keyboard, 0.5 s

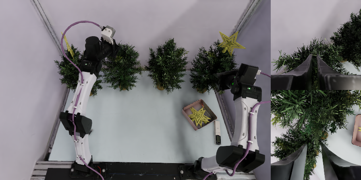R 425 641 492, 15 60 79, 25 75 -62, 35. L -96 566 657, 57 8 82, 82 0 -57, 9. Camera 980, -1 84 55, 100 1 0

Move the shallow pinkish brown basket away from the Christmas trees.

R> a35 f36 s25 k5 q19 l9 x5 L> r7 w1 x9
